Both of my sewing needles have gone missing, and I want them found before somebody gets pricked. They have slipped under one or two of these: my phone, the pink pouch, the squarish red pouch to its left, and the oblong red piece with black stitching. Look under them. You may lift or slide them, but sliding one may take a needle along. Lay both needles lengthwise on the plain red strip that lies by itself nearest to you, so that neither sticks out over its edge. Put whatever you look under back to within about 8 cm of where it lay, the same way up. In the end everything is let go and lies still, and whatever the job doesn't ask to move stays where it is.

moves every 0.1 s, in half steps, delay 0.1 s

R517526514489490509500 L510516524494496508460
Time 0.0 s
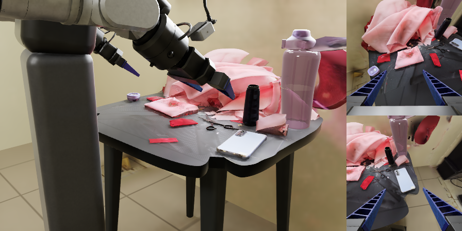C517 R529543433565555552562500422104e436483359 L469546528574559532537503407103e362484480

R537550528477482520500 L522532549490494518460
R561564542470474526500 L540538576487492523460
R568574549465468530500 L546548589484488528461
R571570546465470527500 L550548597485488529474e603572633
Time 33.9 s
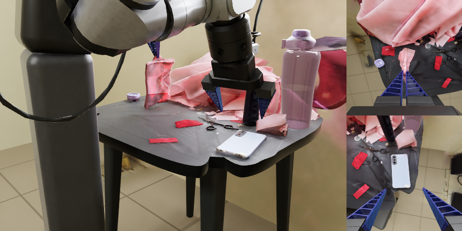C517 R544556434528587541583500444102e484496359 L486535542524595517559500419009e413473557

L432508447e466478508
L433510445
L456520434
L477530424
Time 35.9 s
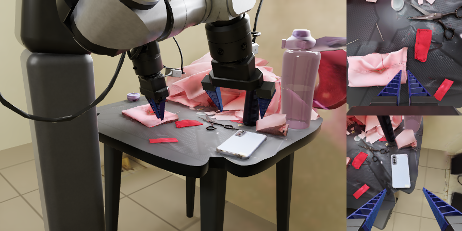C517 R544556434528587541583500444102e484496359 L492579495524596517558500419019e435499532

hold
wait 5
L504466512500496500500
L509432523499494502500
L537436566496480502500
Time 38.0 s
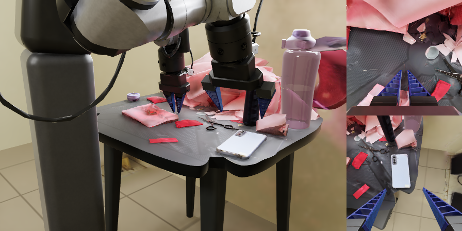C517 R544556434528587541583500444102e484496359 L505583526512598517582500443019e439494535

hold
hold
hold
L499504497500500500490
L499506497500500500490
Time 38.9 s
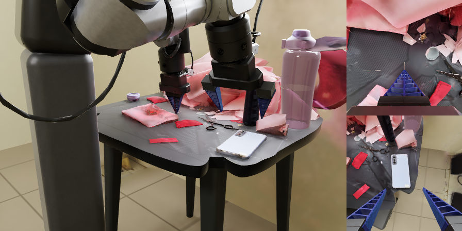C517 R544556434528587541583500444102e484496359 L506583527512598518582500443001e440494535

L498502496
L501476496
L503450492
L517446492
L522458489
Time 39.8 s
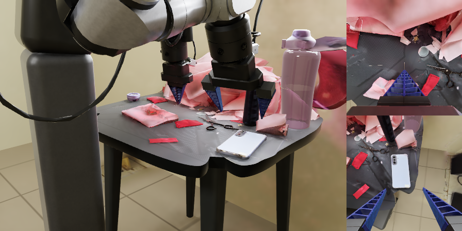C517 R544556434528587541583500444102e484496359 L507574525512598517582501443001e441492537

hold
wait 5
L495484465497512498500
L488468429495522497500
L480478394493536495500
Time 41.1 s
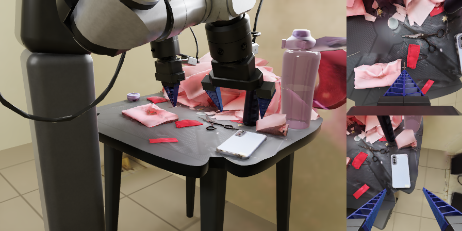C517 R544556434528587541583500444102e484496359 L503570494520598504556491418001e441495533

L474528364490552493500e499532451
L476530379490546493500e497530452
L472530392492538497500
L482522423495528497500
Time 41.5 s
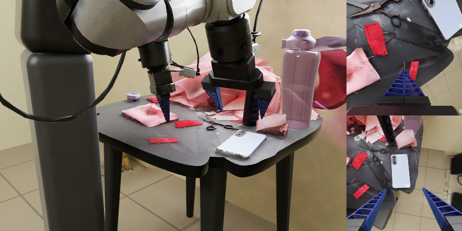C517 R544556434528587541583500444102e484496359 L499574467524597489525483405001e442500524

L487516445497520498500
L494510477500510500500
L498504492
hold
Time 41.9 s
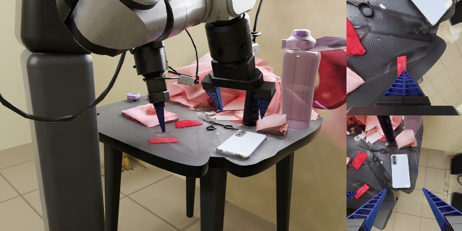C517 R544556434528587541583500444102e484496359 L496577458523596484513481403001e443502520

hold
hold
L500514500500504500500
L502526501500506500500
L499528502
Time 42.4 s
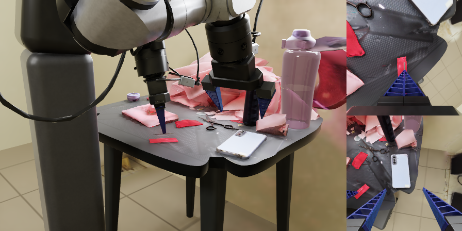C517 R544556434528587541583500444102e484496359 L497579458523596484511481402001e443502520

L499522502
L497512501
L497506501
L498502499500500500514
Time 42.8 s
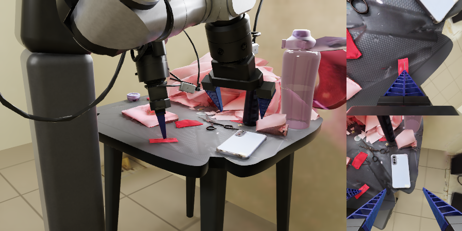C517 R544556434528587541583500444102e484496359 L497582458523596484510481402001e443502519

L498502499500500500509
L498502499500500500505
hold
hold
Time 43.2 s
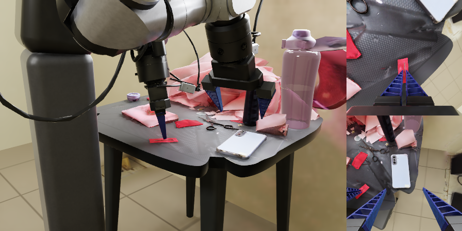C517 R544556434528587541583500444102e484496359 L497582458523596484510481402009e443502519

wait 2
L499462509
L498422518
L498428571502516497508
L491452617508532496508
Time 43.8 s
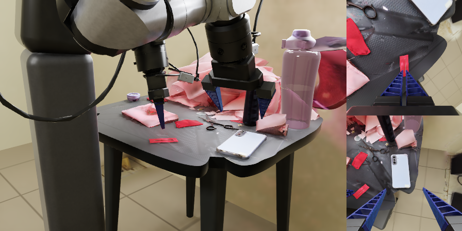C517 R544556434528587541583500444102e484496359 L496574462522596483508481402011e442499524

L489472645512532496505
L488478635508530496500e449448586
L486490641509530497500e439448575
L482498640509530497500
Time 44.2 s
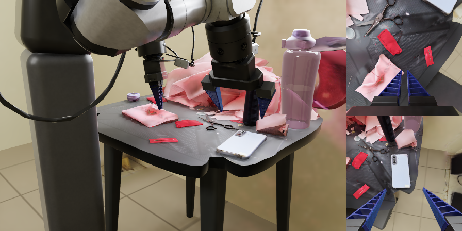C517 R544556434528587541583500444102e484496359 L492568490520597485483488402016e435488543

L484502641509530497500
L483504646508528498500
L487500644509528497500
L488500642512528496500
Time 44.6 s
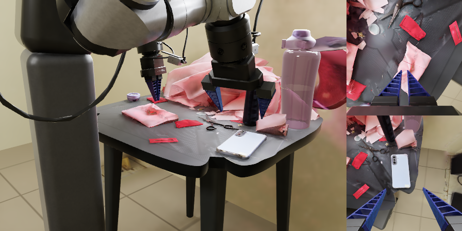C517 R544556434528587541583500444102e484496359 L488569519518597486459494409016e425476555

L491512610508522498500
L493526585506514499500e486500500
L496548545503506499500e496526488
L496566517
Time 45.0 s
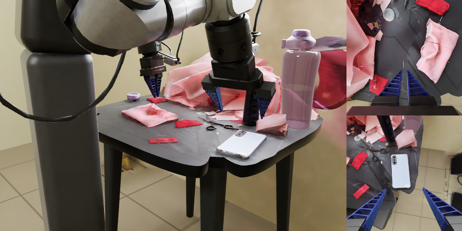C517 R544556434528587541583500444102e484496359 L486573539518598489445500416016e420472558

L497554501
L495534504
L501518503
L500512500
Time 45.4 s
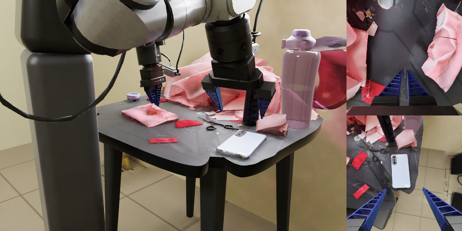C517 R544556434528587541583500444102e484496359 L486583540518598488446500416016e422477555

L500506500
hold
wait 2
L500504500500500500493
L500506500500500500493
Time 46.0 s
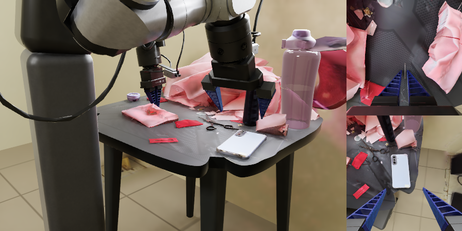C517 R544556434528587541583500444102e484496359 L486583540518598489446500416015e422477555

L498504499500500500487
L497502501502500501490
L496500499
L494498501
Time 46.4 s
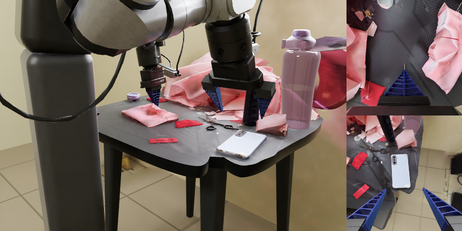C517 R544556434528587541583500444102e484496359 L486583540518598489446500416000e422477555

hold
hold
L498474499
L497448498
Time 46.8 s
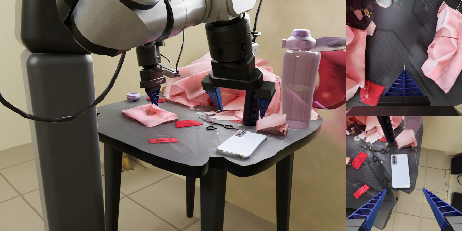C517 R544556434528587541583500444102e484496359 L485582540517598489446500416000e421477555

L500446490
L497458483
L496478488
L502492497
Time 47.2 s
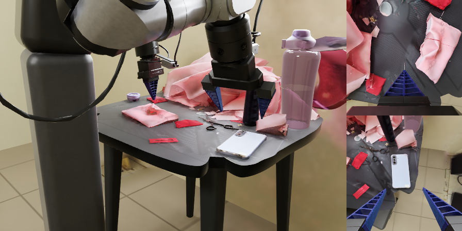C517 R544556434528587541583500444102e484496359 L484574538517598489446500416000e419472558

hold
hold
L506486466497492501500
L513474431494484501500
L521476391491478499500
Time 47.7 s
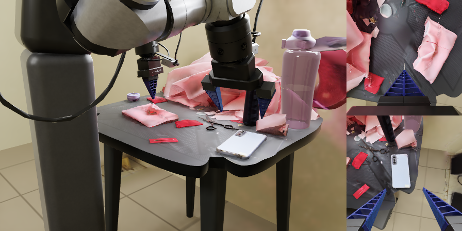C517 R544556434528587541583500444102e484496359 L484572534517598489450499413000e420473557

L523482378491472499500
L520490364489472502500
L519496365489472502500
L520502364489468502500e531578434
